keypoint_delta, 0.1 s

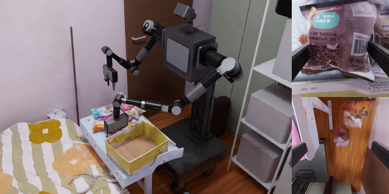R -273 1185 1879, -1 100 -2, -56 1 83, 82. L -199 1269 1406, -9 99 14, 84 0 55, 65. Camera 1316, 0 56 83, 100 0 0

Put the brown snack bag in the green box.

R500500500 L501493500496501497503501502
